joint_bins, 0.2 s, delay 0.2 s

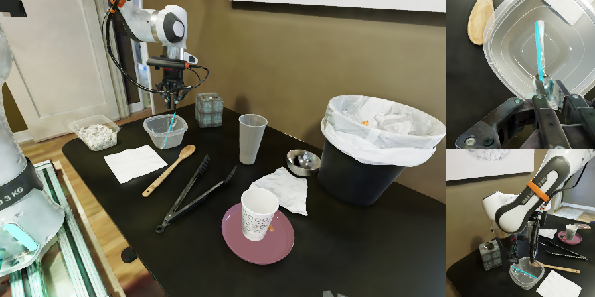R joints 32 37 -1 -100 -1 123 -6, 514 303 140, -21 -16 -97, -60 80 0, 18. Camera 90 -447 501, 58 60 -55, 74 -67 6

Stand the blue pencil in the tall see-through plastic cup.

128 133 128 130 128 131 128 51
